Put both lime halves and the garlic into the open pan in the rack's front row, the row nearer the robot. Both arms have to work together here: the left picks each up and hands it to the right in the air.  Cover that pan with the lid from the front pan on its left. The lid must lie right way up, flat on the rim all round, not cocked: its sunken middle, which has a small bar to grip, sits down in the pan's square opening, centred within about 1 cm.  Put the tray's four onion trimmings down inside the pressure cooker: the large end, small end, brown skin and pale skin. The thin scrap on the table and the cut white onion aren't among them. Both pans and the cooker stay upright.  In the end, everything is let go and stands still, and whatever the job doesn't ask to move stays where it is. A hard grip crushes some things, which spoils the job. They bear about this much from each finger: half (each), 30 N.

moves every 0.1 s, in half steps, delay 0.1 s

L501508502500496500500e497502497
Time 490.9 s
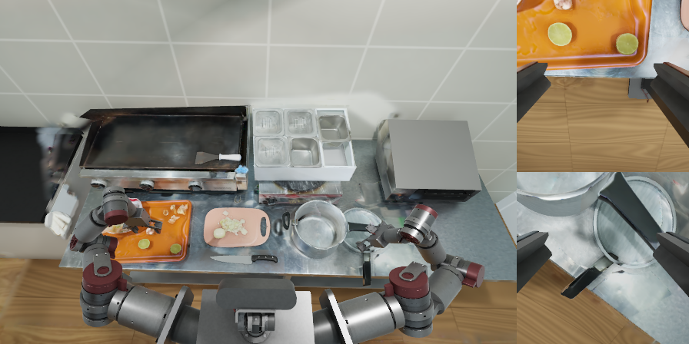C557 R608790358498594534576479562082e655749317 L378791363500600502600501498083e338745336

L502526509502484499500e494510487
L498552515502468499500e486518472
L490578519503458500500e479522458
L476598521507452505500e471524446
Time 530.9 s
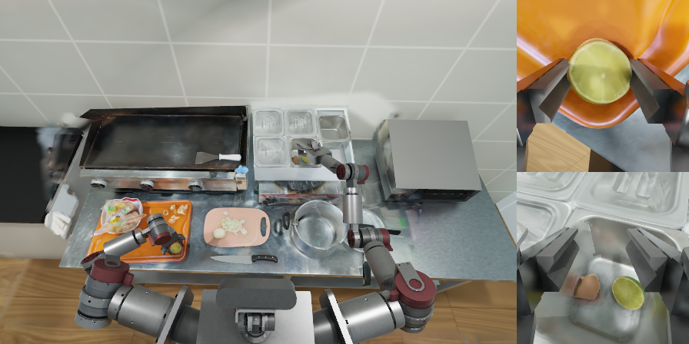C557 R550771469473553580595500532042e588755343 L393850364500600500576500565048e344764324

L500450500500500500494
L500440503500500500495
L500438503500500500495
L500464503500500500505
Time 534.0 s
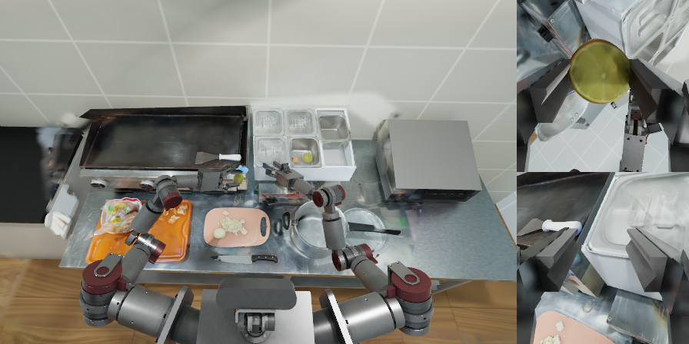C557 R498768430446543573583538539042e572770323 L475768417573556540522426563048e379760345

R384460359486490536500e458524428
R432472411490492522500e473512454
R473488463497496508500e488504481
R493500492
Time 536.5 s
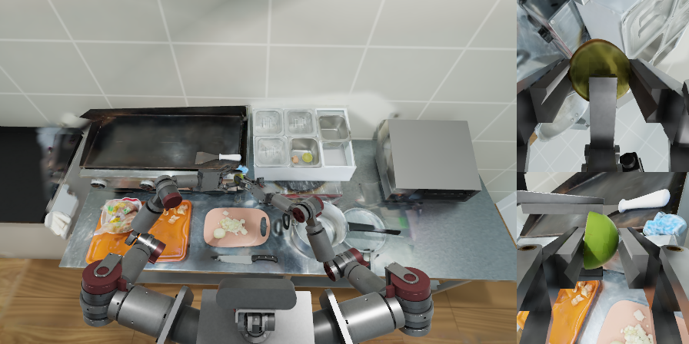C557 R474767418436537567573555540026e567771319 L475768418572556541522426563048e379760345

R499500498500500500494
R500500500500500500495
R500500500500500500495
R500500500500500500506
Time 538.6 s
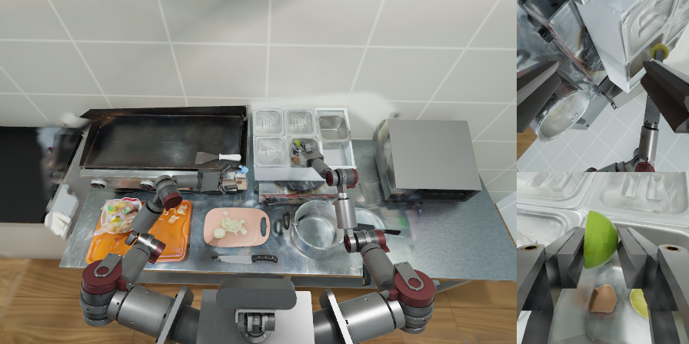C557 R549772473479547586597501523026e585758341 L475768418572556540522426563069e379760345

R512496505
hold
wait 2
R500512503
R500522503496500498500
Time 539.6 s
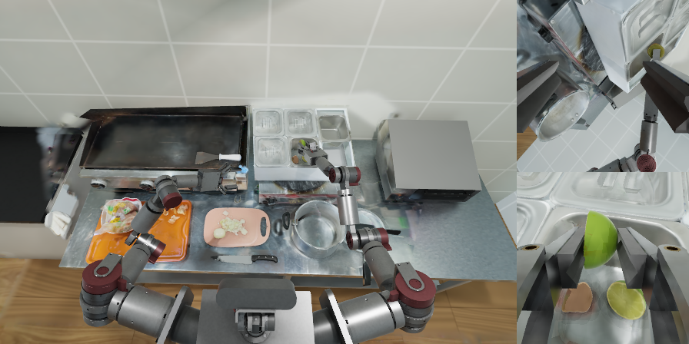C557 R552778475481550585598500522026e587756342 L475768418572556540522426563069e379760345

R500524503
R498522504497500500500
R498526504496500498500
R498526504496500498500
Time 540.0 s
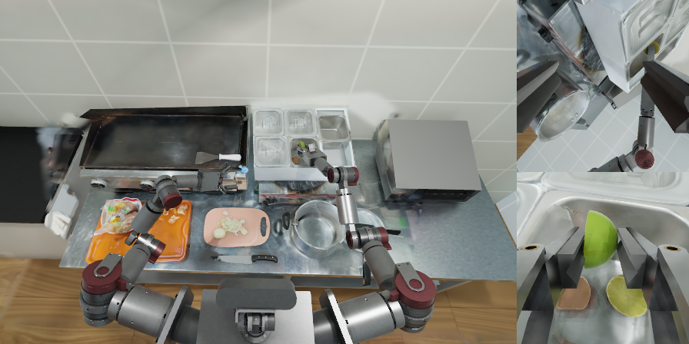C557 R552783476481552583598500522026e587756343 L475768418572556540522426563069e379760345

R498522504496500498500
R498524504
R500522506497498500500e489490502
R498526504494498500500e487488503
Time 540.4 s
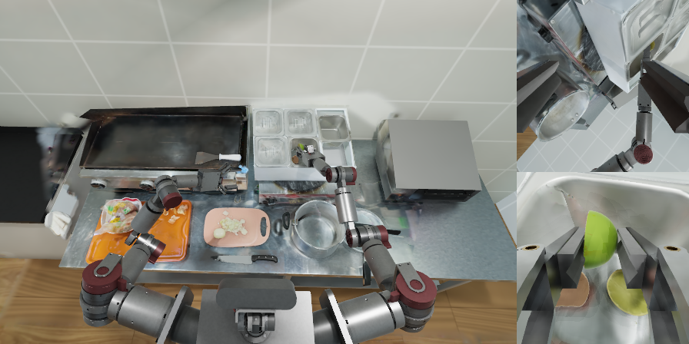C557 R552788477482555582597499523026e586754344 L475768418572556540522426563069e379760345

R497526503
R498522504497500500500
R498524504496500498500
R500524506496500498500
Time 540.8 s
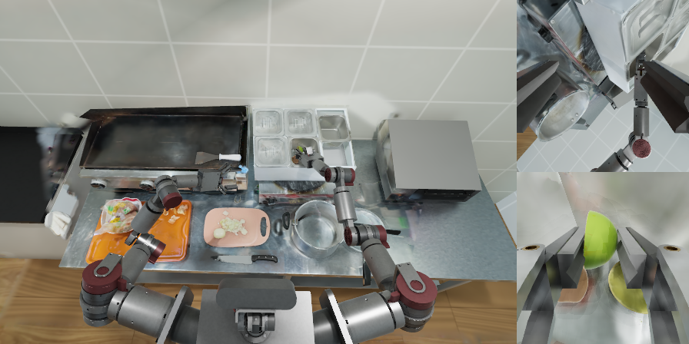C557 R551794477481558579597500523026e584752345 L475768418572556540522426563069e379760345

R500510503497500500514
R501500502500500500512
R500498500500500500508
R500502500
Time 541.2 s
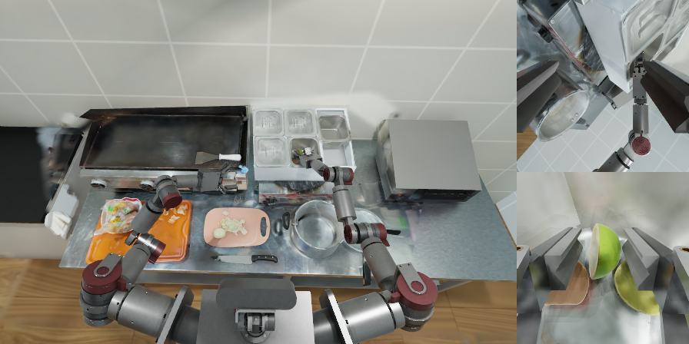C557 R550796477481559579597500523036e584751345 L475768418572556540522426563069e379760345

R502466496506500500500
R502430490513500502500
R502422487514500504500
R502428485511500504500
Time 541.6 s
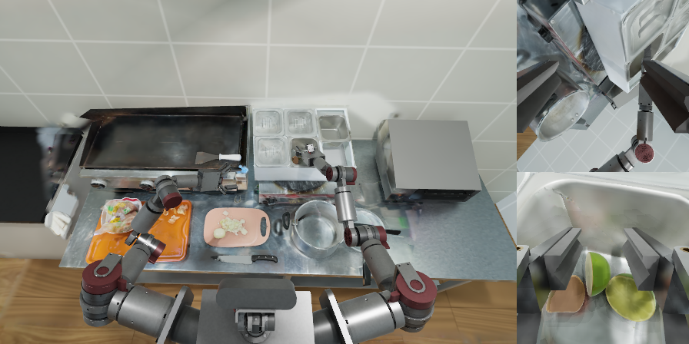C557 R552783477481553583597499523036e584754343 L475768418572556540522426563069e379760345

R498426483513506502495e477518480
R493424483514510504495e465516478
R477438480513520502491
R472444480514532501491
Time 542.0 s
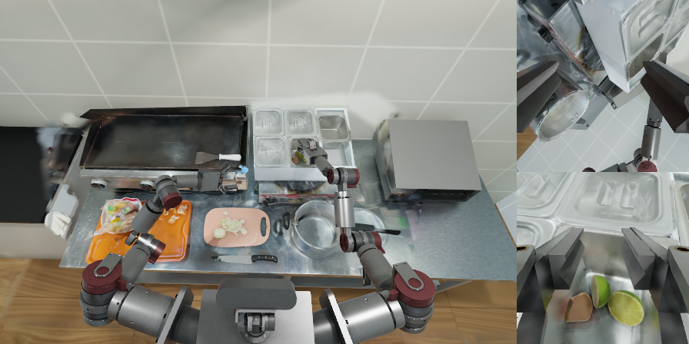C557 R551768473488544589599501513030e579757339 L475768418572556540522426563069e379760345

R473468484509518498491
R483490493503502497492
R500500500500500500495
hold
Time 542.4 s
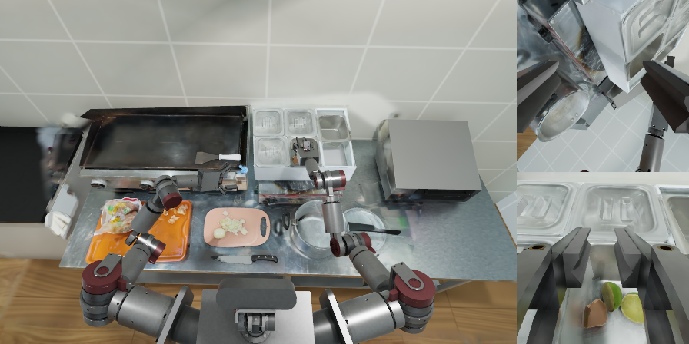C557 R546764471495541591600500505019e572757336 L475768418572556540522426563069e379760345

hold
hold
R492506499e496498498
R469518495498502501500e482496495
R438528488497504503500e464490489
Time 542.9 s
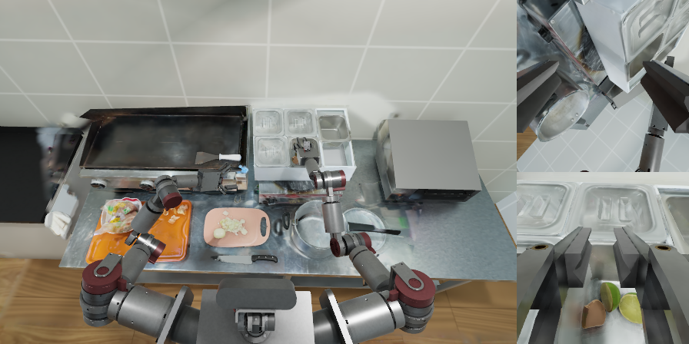C557 R546766471497541591600500504019e570757336 L475768418572556540522426563069e379760345

R408532480e449484484
R391528473502502499500e443482478
R383520467504500499500e442482476
R387508466507496496500e448482474
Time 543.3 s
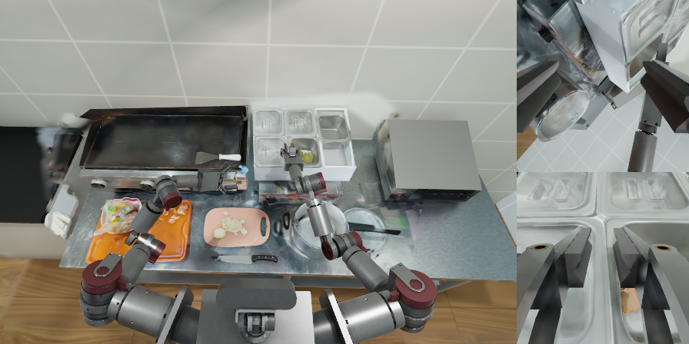C557 R527772466499541591600502501019e561754332 L475768418572556540522426563069e379760345

R404502470507494496500e459486477
R436498479506494498500e474490486
R472498490e489496494
R495500497
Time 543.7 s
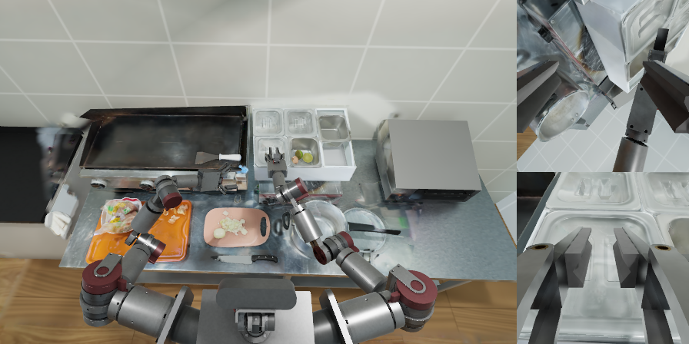C557 R514772462497537593600500504019e555752329 L475768418572556540522426563069e379760345

hold
hold
hold
R497510505
R494520511
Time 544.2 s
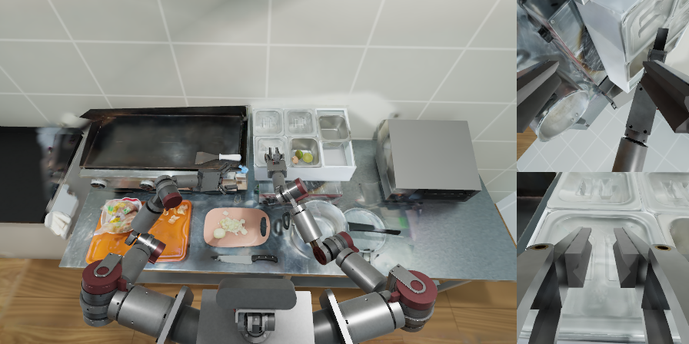C557 R513773462496537593600501504019e554751329 L475768418572556540522426563069e379760345

R495520515
R495518515500502500500
R498520513
R498518510
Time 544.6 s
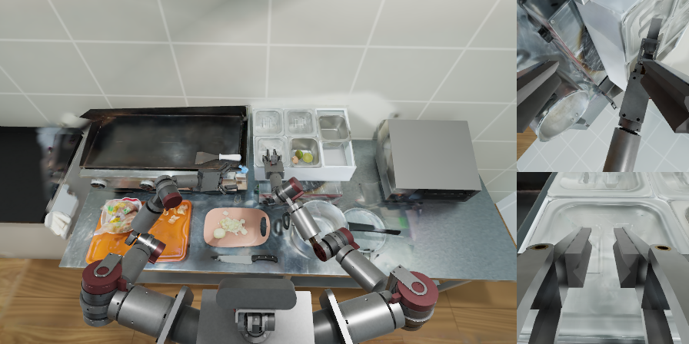C557 R511779464497538593600501503019e554748332 L475768418572556540522426563069e379760345

R499522508
R501524507
R502514506
R503506503499500498481
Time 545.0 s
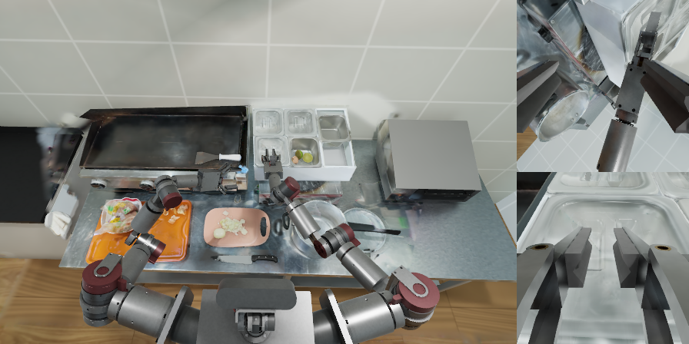C557 R510780466496536593600500504019e554746333 L475768418572556540522426563069e379760345

R502506499497500500481
R500506497498502501491
R502508499
R502462493
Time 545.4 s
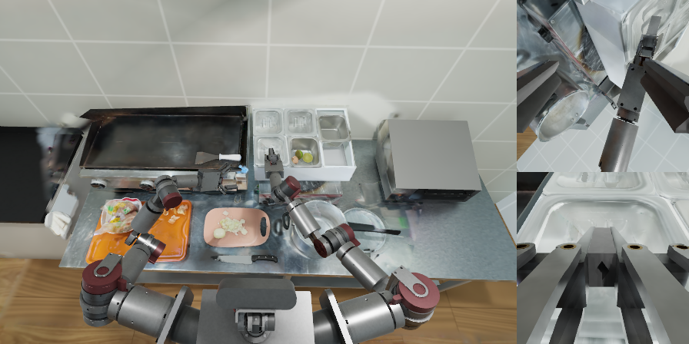C557 R511780467497535593600501503000e554746333 L475768418572556540522426563069e379760345

R504414486
R498440489
R496486495
hold
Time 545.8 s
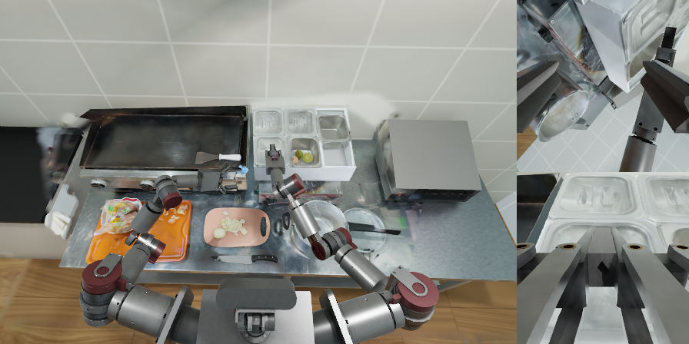C557 R512770465497537593600500503000e552746331 L475768418572556540522426563069e379760345

hold
hold
R500500500500500500519
R500500500500500500519
R500500500500500500515
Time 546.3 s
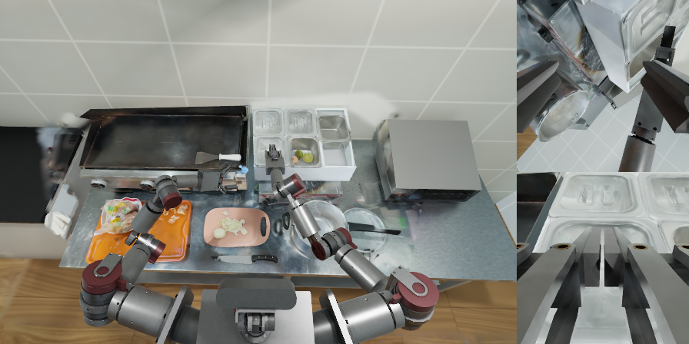C557 R512770465497537593600500503016e552746331 L475768418572556540522426563069e379760345

hold
hold
hold
R500510500
R500520503
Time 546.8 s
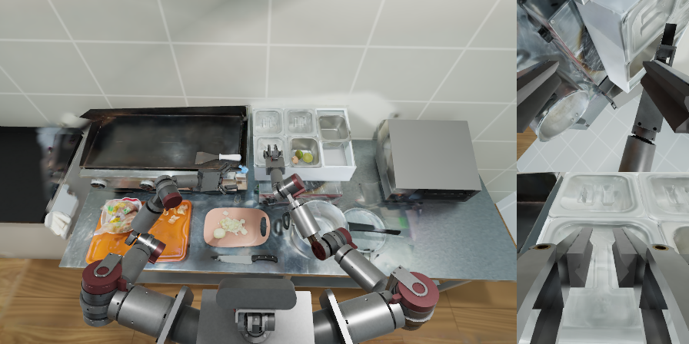C557 R512771465497537593600501502018e553746331 L475768418572556540522426563069e379760345

R498524504
R500522506500500497500
R501520504
R501520504
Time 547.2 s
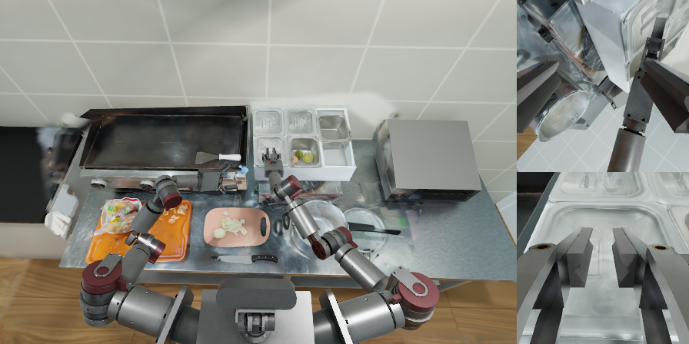C557 R511777465497538593600500503018e553746332 L475768418572556540522426563069e379760345

R500522506
R501522507502502499500
R501522507
R500522503500498500500
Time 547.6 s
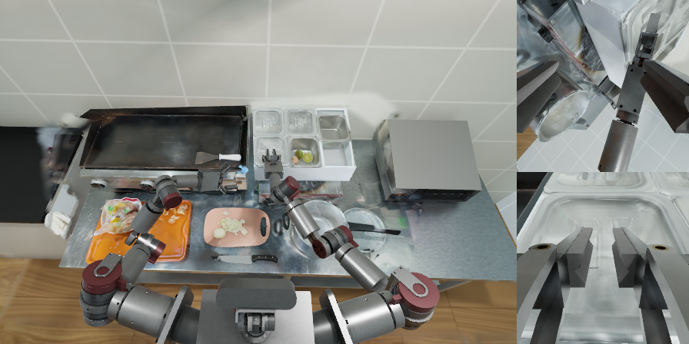C557 R511780467497535593600500503018e553745333 L475768418572556540522426563069e379760345

R500514500
R502510499
R502510499
R502508499
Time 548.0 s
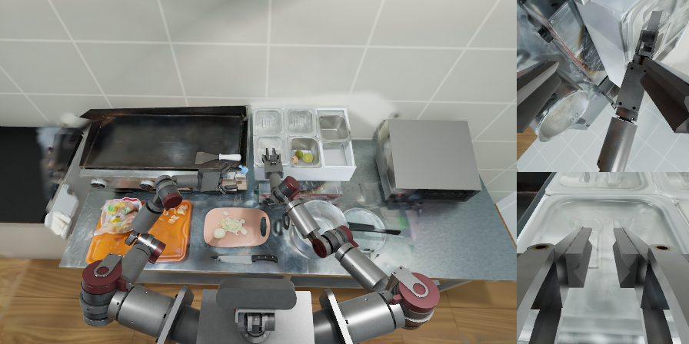C557 R510780467496535594600500504019e553744333 L475768418572556540522426563069e379760345

R502508496
R502508496
R503510497
R503508497
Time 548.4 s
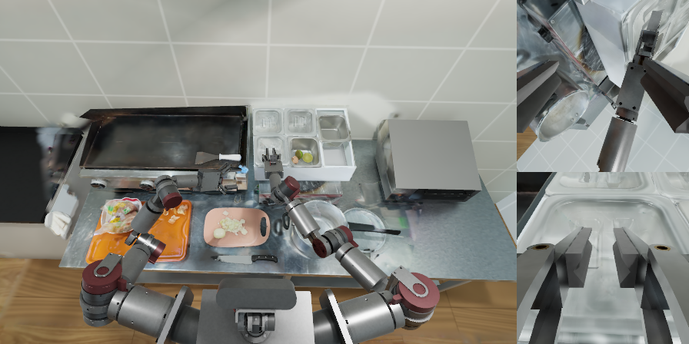C557 R511780467496535594600501504019e553745333 L475768418572556540522426563069e379760345

R502508496
R500504497
R502498499
R505500496
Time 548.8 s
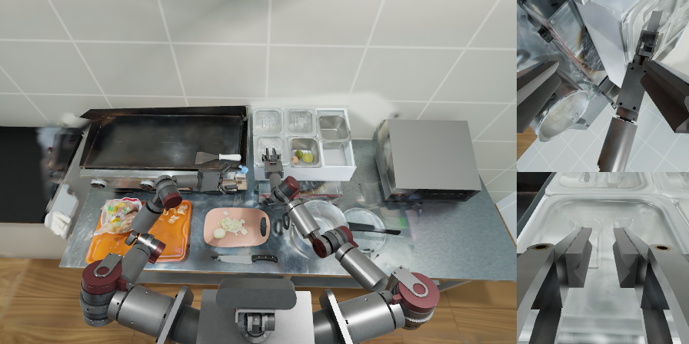C557 R511780467496535593600501504019e553745332 L475768418572556540522426563069e379760345

R505504493
R502506493502502499500
R502504493
R503502495
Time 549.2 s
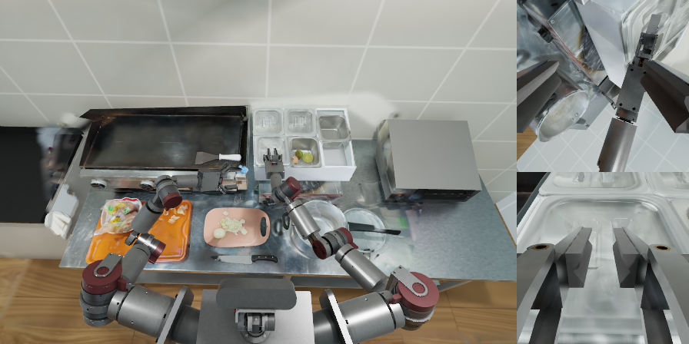C557 R513780466498535594600500502019e553746332 L475768418572556540522426563069e379760345

R503504495
R500504494502500499500
R500504497
hold
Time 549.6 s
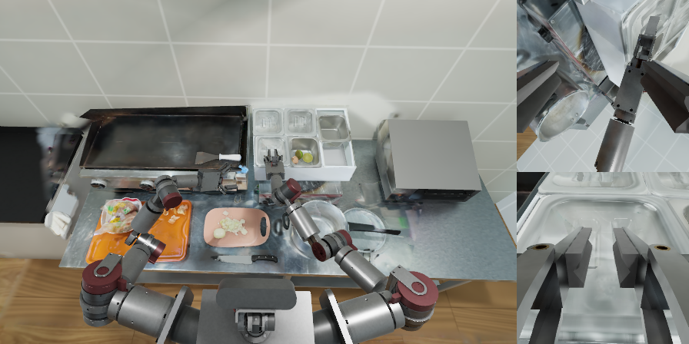C557 R513780466498534594600499503019e553748330 L475768418572556540522426563069e379760345

hold
hold
R500494497
R500486497
R502492499
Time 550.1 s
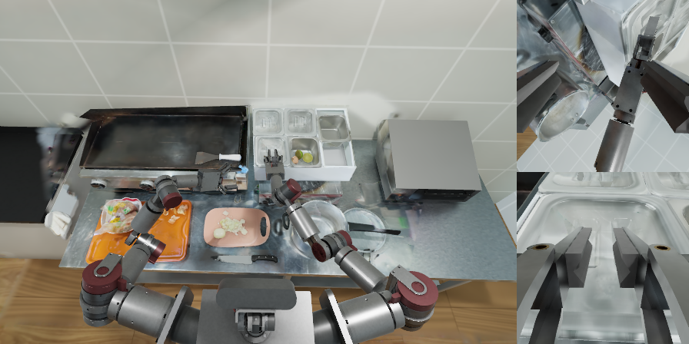C557 R513780465498534594600499502019e553748330 L475768418572556540522426563069e379760345

R503494500
hold
hold
hold
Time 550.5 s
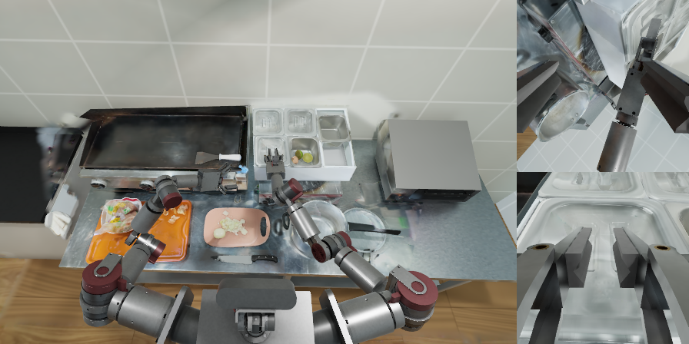C557 R513779465498534594600500502019e553748330 L475768418572556540522426563069e379760345

hold
R501502502
R504504502
R504504502
R503506500
R501504502
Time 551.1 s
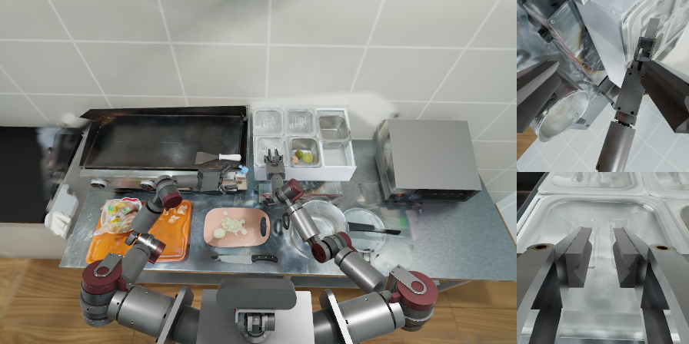C557 R513780465498535594600499503019e553749329 L475768418572556540522426563069e379760345

R500506500
R500506500
R500506500
R500504500
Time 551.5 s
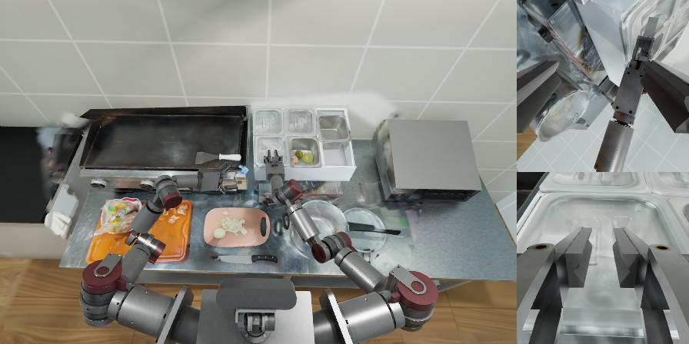C557 R513780465497534594600499503019e553749330 L475768418572556540522426563069e379760345

R501504502e511506509
R501506502e511506509
R504506502
R503506500
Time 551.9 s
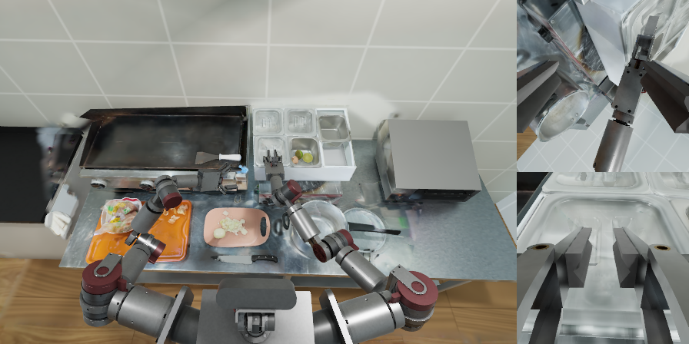C557 R512780465497534594600499504019e554750330 L475768418572556540522426563069e379760345

R503508500
R503508500
R503510500
R503508500
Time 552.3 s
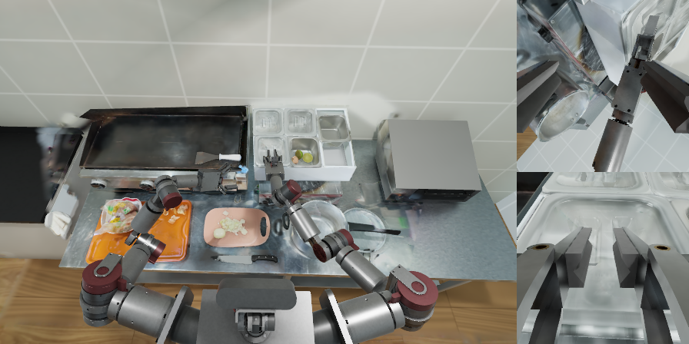C557 R512780465497533594600499504019e554749331 L475768418572556540522426563069e379760345

R503506500
R504508499
R503506500
R502508499
R503508497
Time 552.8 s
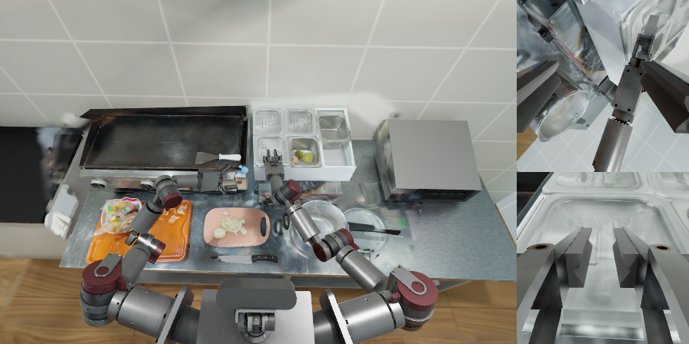C557 R512780466497533594600499504019e554749331 L475768418572556540522426563069e379760345

R504506499
R503508497
R502508499
R503508500
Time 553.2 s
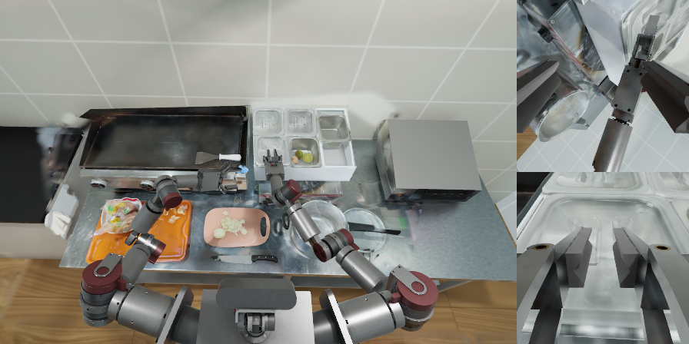C557 R512780466497533594600499504019e554749331 L475768418572556540522426563069e379760345

R504506499
R503506497
R503510497
R502508499
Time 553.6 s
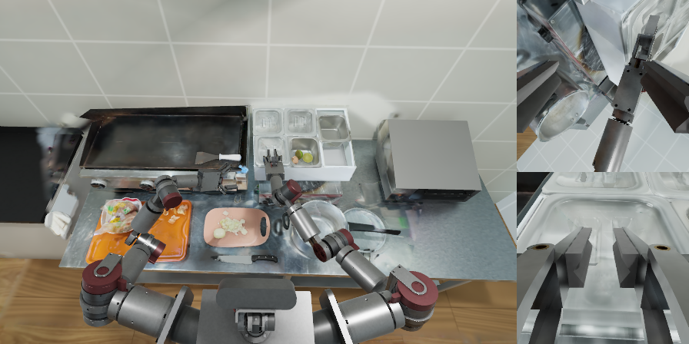C557 R512780466497533594600499504019e554749331 L475768418572556540522426563069e379760345

R503508500
R504506499
R503506497
R503508497
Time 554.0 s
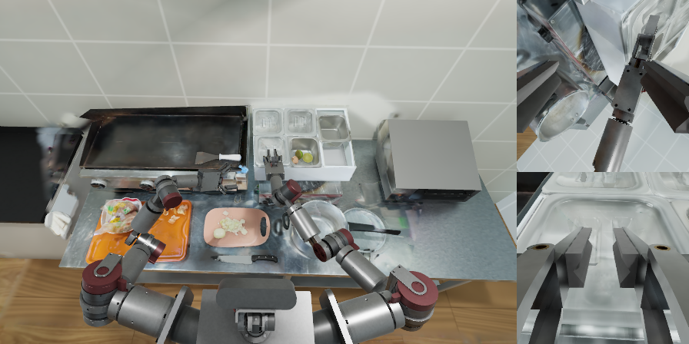C557 R512780466497533594600499504019e554749331 L475768418572556540522426563069e379760345

R502508499
R502508499
R502506499
R503508497
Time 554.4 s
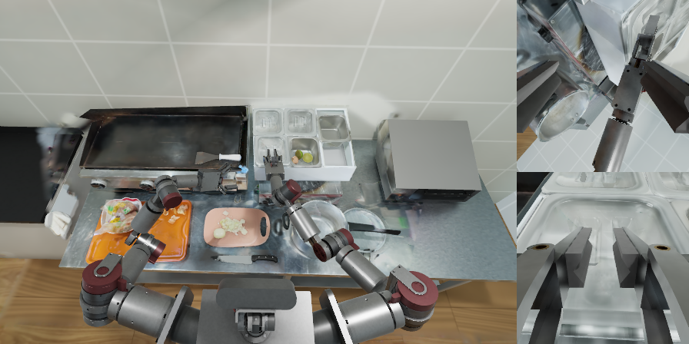C557 R512780466497533594600499504019e554749331 L475768418572556540522426563069e379760345

R503508497
R503508497
R503508500
R502508499
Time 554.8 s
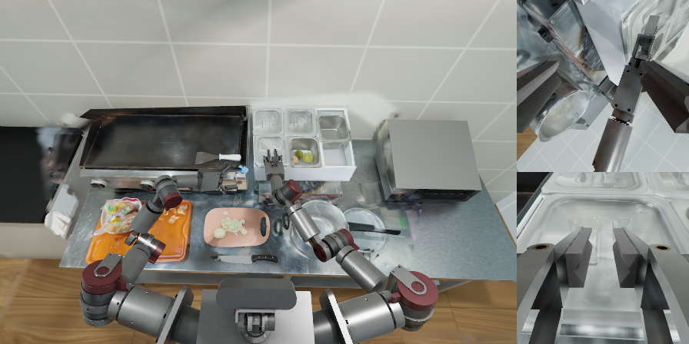C557 R512780466497533594600499504019e554749331 L475768418572556540522426563069e379760345

R502506499
R503508497
R503508497
R503508497
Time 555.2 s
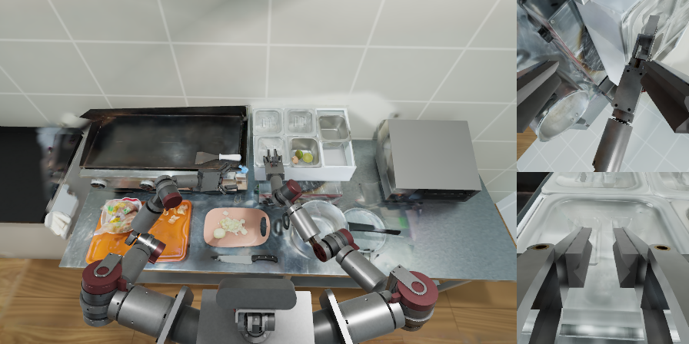C557 R512780466497533594600499504019e554749331 L475768418572556540522426563069e379760345

R502508499
R502508499
R502506499
R503506497
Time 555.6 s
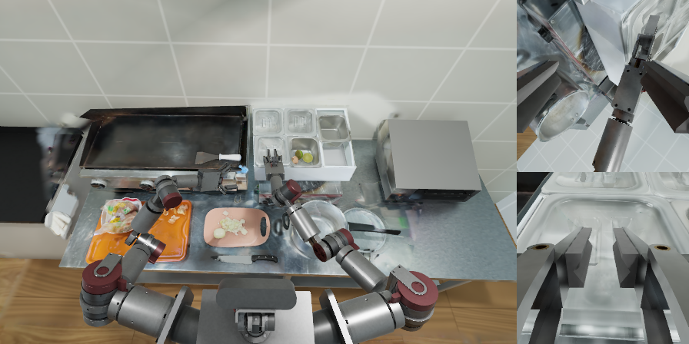C557 R512780466497533594600499504019e554749331 L475768418572556540522426563069e379760345

R503508497
R502508499
R503508500
R504508499
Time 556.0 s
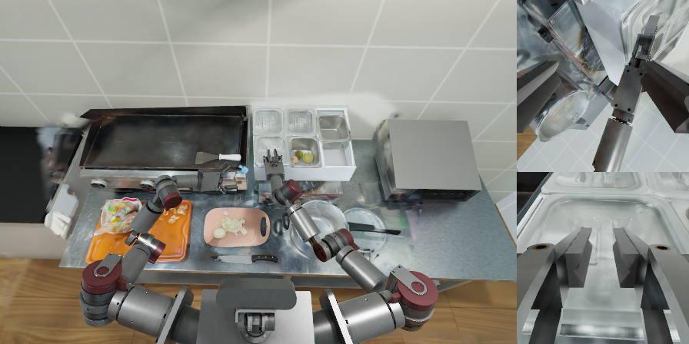C557 R512780466497533594600499504019e554749331 L475768418572556540522426563069e379760345

R502508499
R502508499
R502506499
R503508497
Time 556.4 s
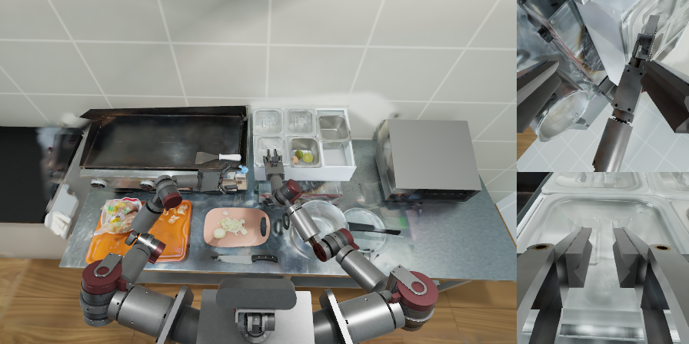C557 R512780466497533594600499504019e554749331 L475768418572556540522426563069e379760345

R503508497
R503508497
R502508499
R502508499
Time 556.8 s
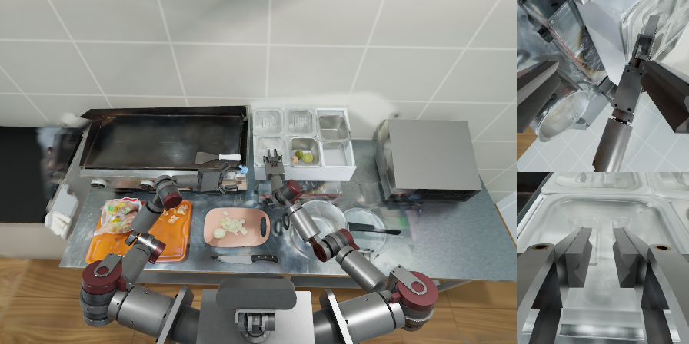C557 R512780466497533594600499504019e554749331 L475768418572556540522426563069e379760345

R503506497
R503506497
R503508497
R503508500
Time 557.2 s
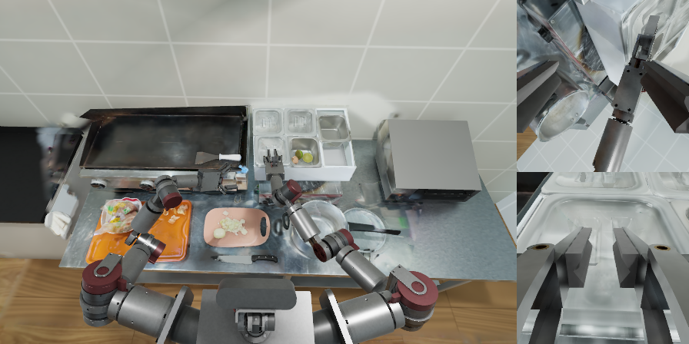C557 R512780466497533594600499504019e554749331 L475768418572556540522426563069e379760345

R502508499
R502506499
R503508497
R503508497
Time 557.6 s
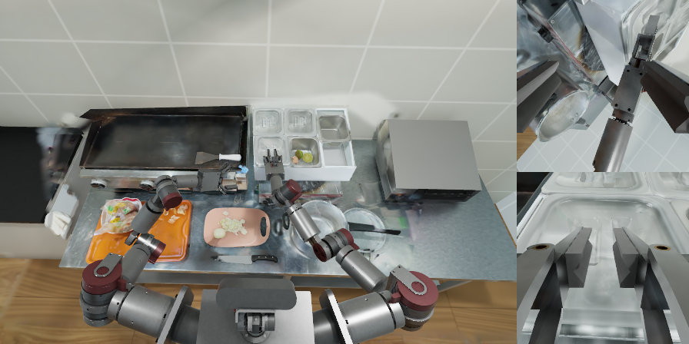C557 R512780466497533594600499504019e554749331 L475768418572556540522426563069e379760345

R502508499
R502508499
R503508497
R503506497
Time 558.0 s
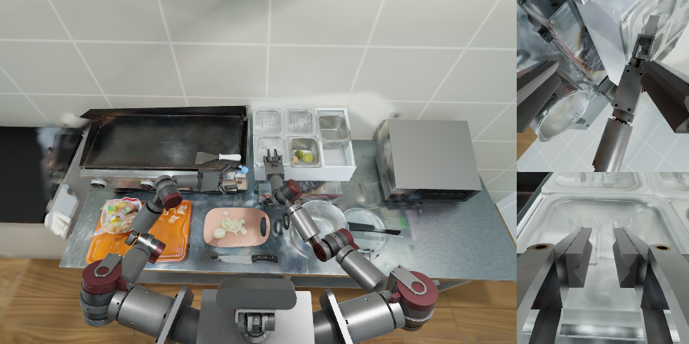C557 R512780466497533594600499504019e554749331 L475768418572556540522426563069e379760345

R502508499
R502508499
R502506499
R502506499
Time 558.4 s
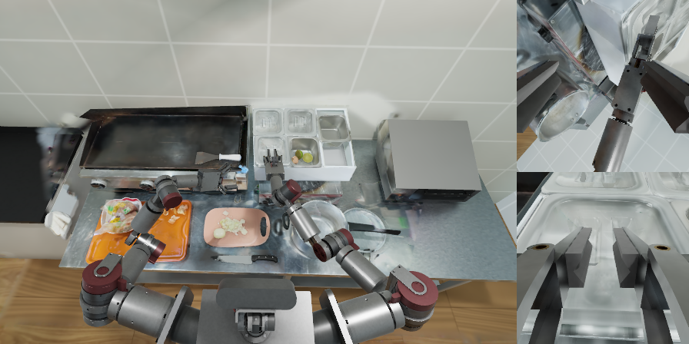C557 R512780466497533594600499504019e554749331 L475768418572556540522426563069e379760345

R503498497
R503490497
R503486497
R503482500
R501490502
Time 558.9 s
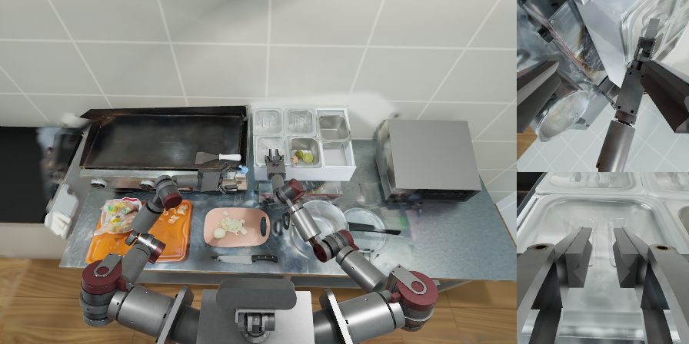C557 R514779466498534594600499503019e554750330 L475768418572556540522426563069e379760345

R501502502
R503504500
R503504500
R503504500
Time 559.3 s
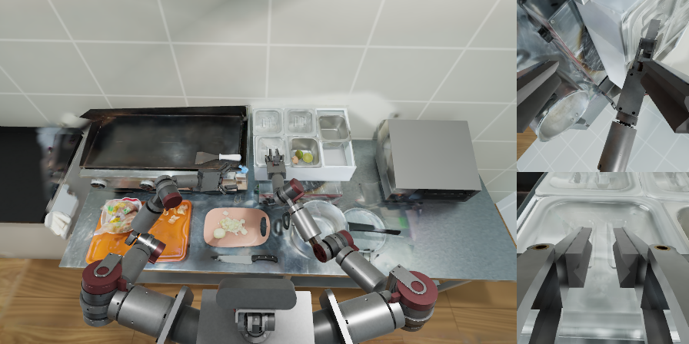C557 R515779465498535594600499502019e555750330 L475768418572556540522426563069e379760345

Re509504508
Re508504506
R503500503
hold
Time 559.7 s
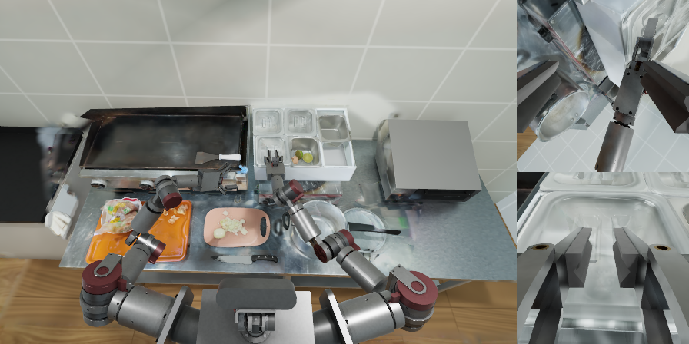C557 R514780465498535594600499503019e555751330 L475768418572556540522426563069e379760345

hold
hold
hold
hold
